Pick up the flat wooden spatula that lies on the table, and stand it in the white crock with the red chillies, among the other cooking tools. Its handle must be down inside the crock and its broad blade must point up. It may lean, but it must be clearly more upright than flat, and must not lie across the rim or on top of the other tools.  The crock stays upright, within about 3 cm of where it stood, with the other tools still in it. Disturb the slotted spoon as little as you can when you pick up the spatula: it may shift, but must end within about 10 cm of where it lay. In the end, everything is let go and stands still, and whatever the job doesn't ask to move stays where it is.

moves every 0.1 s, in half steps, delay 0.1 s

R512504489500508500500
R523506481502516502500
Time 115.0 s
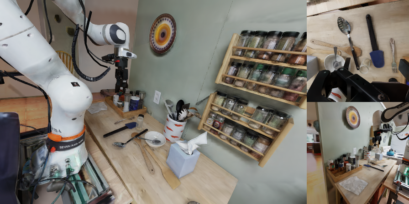C522 R459563440511598481446522581087e401472346

R542514464504528502500
R558518451506538502500
R568526445508544502500
R571532441510548500500
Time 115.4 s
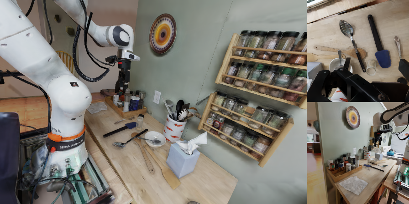C522 R468566433505598480462520590087e401472347

R558528451508540500500
R556530452508540498500
R556534452510540498500
R554534456510538498500
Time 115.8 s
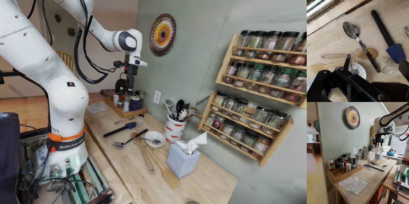C522 R476571425501598482480518596087e401472349

R556540452510540498500
R558544449508542498500
R556544454508540498500
R558548453508540498500
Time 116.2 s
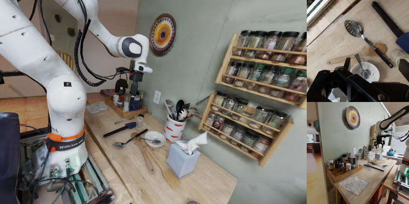C522 R484576419499599485497515599087e401471351

R560552455508540498500
R558552455506538498500
R560556455506540498500
R562560453506540498500
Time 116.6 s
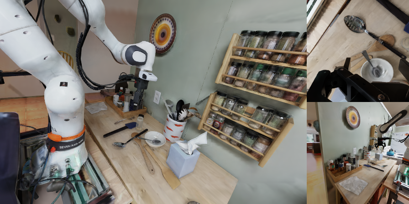C522 R492583412497599489515512598087e404470355

R560558455506540498500
R560562453506540498500
R560564453504540496500
R558564455504538496500
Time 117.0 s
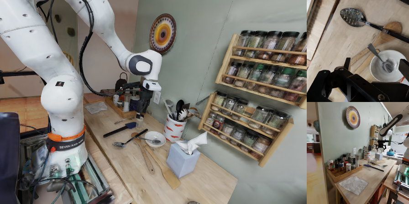C522 R500592405496600493535508593087e411468360

R558566455504540496500
R558568453504540496500
R554566456502538496500
R554570456502540496500
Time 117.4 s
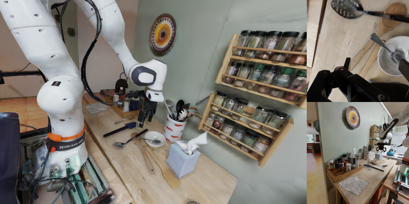C522 R508601399497600496552505585087e421467364

R556574455502542496500
R552568460502538496500
R552572460502540496500
R552572464502540496500
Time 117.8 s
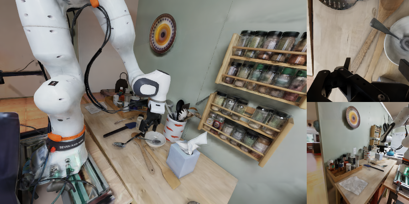C522 R514611393498600498568503573087e434467367

R551566468502538496500
R547562472502526498500
R543554476502516498500
R539546480500510498500
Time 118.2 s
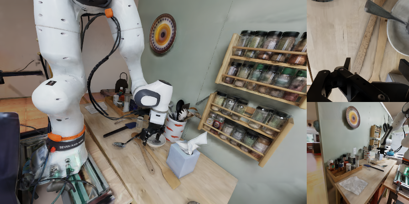C522 R519620389499600500578501563087e445469369

R533538483500508498500
R529532487500506498500
R525526487
R524522489
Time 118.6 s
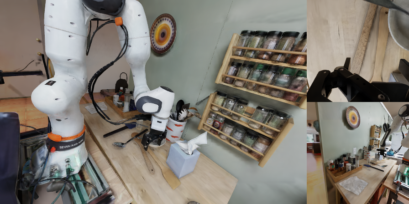C522 R522626387499600500580501560087e453471369

R521518487
R521518487
R521518487
R520512489498502498500
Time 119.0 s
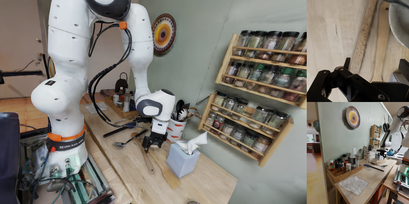C522 R523628386499600500580501560087e456472370

R518508491
R516504493
R514500495
R512500495
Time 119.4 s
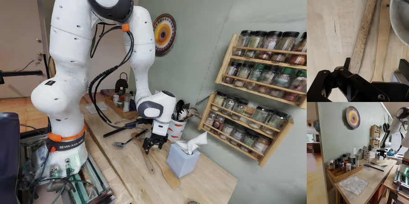C522 R524629386499600500580501560087e458473370

R510500496
R508500496
R506500496
R504500498
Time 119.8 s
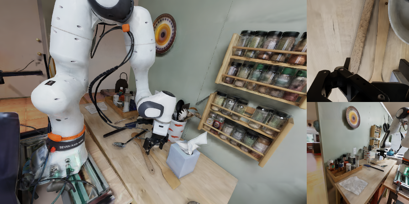C522 R525629385499600499580501559087e458473370

hold
hold
hold
hold
R510512500502500500460
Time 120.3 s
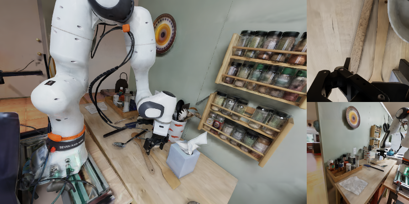C522 R525629385500600499581501559087e459473370

R520526501502500500460
R530540501500500500460
R534550503500500500466
R532556503500500502475
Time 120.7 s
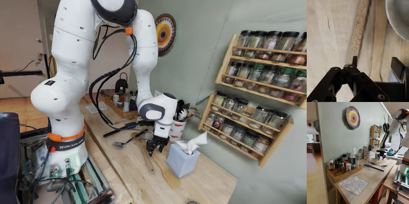C522 R529634385500600500581500559051e465476370

R526558503500500502484
R518552503500500502494
R512546503
R508538502
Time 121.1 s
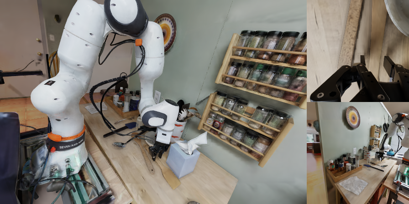C522 R531641385499600500581500558040e472480371

R506530502
R504518502
R500516502
R500516502500498500460
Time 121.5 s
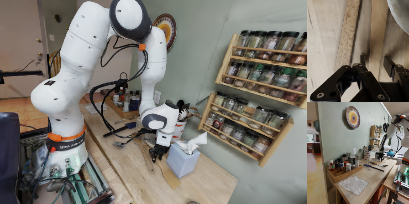C522 R532642385500600500581500558038e474482372

R500516502500498500460
R500516502500498500463
R496512502500498500472e508508506
R494512504500498500479
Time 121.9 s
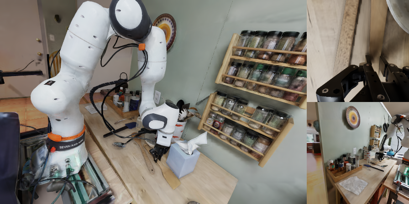C522 R532642385500600500581500558021e474481371

R494512502500498500479
R494512502500498502479
R494512502
R494512502
R494512502
R494512502
R492500502
R492486500
R486478495
R482470491
R471462479
R461454470
R446450448
R437450433
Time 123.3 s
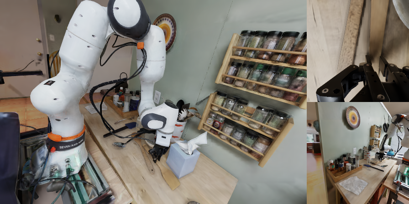C522 R530641382500600500581500558021e472480370

R428456421
R424464417
R439468437
R443478440
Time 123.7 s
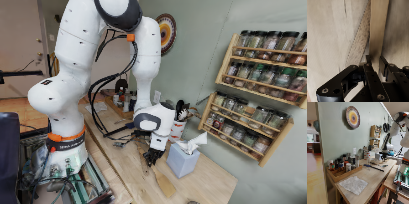C522 R521639370498600500581502558021e467477366

R443488442
R450500448
R454510454
R469514469
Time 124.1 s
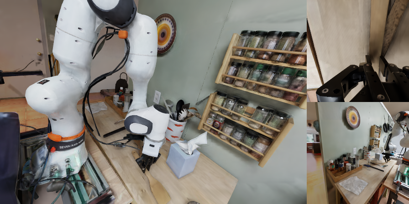C522 R514640362499600500581501558021e466476363

R481518483
R484516491
R484518493
R484516493500500502521
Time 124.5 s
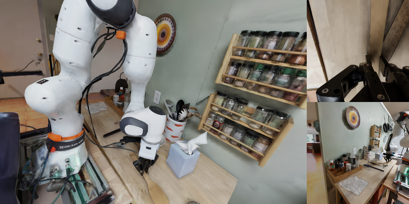C522 R514641361501600500581499559021e466476362

R484516493500500502521
R484516493500500504521
R486516497500500504514
R490514498500498504505
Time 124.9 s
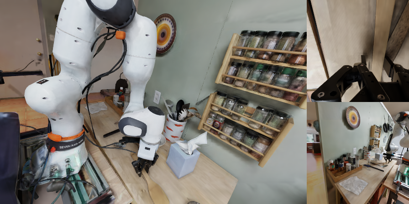C522 R513641360501600500581499558042e466476362

R492514500
R492514500
R492514500
R490514500
R492514500
R492514500
R490514500
R494498496504498506500
R496484494508498508500
R501470486517498515500
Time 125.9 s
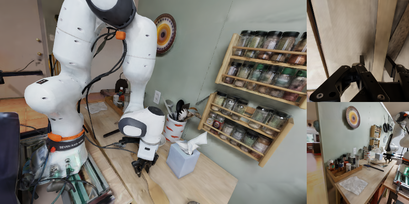C522 R513641360501600501581499558042e466476360

R507458478523498521500
R518444465531498525508
R526434457537498526508
R534434452541498528527
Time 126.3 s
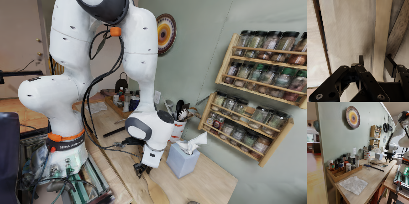C522 R515636354487598516582502558051e464475353

R540438452543498528522
R546448452545498528534
R552462450547498530525
R552478450547498528517
